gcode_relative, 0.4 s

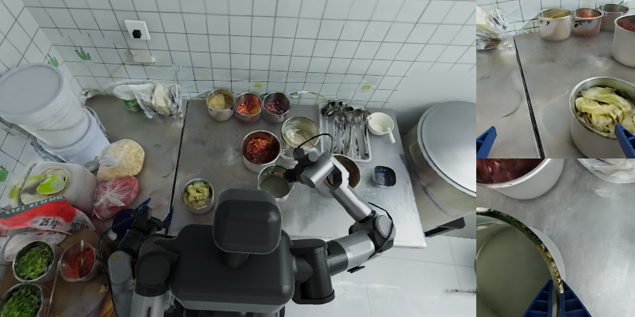R 388 -228 197, 29 18 -94, 21 -97 -12, 6. L 239 319 203, 92 -26 -30, -28 -96 -2, 101. Camera -102 -18 1311, 46 2 -89, 5 -100 0

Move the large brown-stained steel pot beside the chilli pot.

T1 G91 G1 X-19.2 Y82.8 Z-44.5 A0.0 B0.3 C14.4 S0.0
